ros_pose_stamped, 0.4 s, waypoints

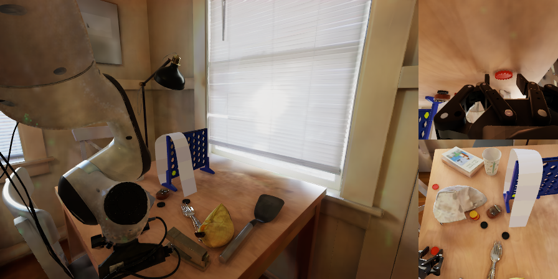R 360 42 15, 19 68 -70, -96 26 0, 52. Camera 174 -503 434, 70 68 -23, 70 -71 0
pose: {position: {x: 0.3602, y: 0.0418, z: 0.0146}, orientation: {x: -0.559, y: 0.735, z: 0.234, w: 0.304}}
gripper: {position: 0.0521}

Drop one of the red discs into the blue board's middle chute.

pose: {position: {x: 0.3602, y: 0.0418, z: 0.0146}, orientation: {x: -0.558, y: 0.738, z: 0.236, w: 0.298}}
gripper: {position: 0.0072}
